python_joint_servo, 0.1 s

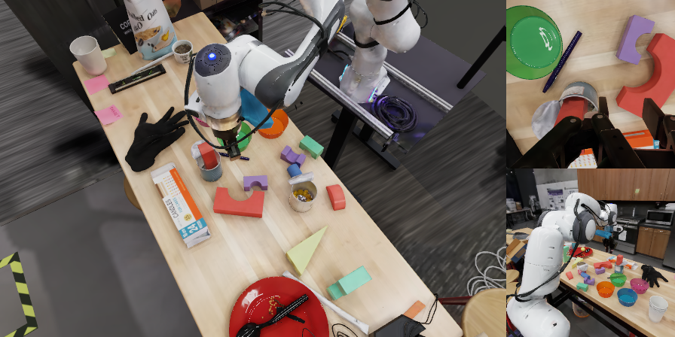R joints -5 21 7 -86 -2 107 25, 666 12 192, -3 1 -100, 39 92 0, 38. Camera 922 392 962, -30 -34 -89, -74 67 -1
arm.servo_j([-0.080, 0.370, 0.116, -1.499, -0.038, 1.861, 0.428])
arm.gripper.move(0.038)

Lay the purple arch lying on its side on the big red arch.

arm.servo_j([-0.039, 0.283, 0.117, -1.698, -0.038, 1.996, 0.600])
arm.gripper.move(0.039)
